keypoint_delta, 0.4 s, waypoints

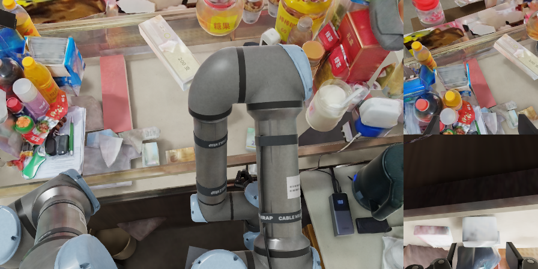R 182 1263 426, 10 52 85, -99 -1 12, 58. L -412 628 518, 12 88 47, 98 -2 -20, 87. Camera 1303, 0 92 40, 100 0 0

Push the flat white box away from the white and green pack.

R500515524510501497502501503
